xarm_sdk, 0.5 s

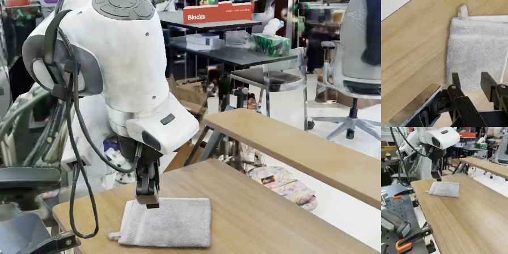R 475 71 125, 22 29 -93, 45 81 36, 33. Camera 208 -487 480, 49 80 -35, 85 -52 0
arm.set_servo_cartesian([474.5, 71.4, 124.6, 158.7, 2.7, 149.9])
arm.set_gripper_position(320)

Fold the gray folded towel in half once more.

arm.set_servo_cartesian([489.3, 97.5, 42.0, 152.3, -0.1, 145.4])
arm.set_gripper_position(324)
